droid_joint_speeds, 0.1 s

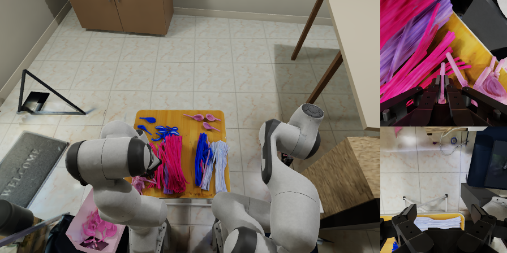R joints -14 -47 -19 -155 -14 108 23, 249 -389 307, -1 2 -100, -100 2 1, 85. L joints -5 -3 8 -171 -10 154 101, 248 215 36, -24 -10 -97, -72 69 11, 5. Camera -198 -19 1247, 53 2 -85, 2 -100 -1

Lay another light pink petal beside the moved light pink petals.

[0.00, 0.00, 0.00, 0.00, 0.00, 0.00, 0.00, 0.00, 0.16, -0.47, -0.02, 0.06, 0.23, -0.53, -0.11, 1.00]
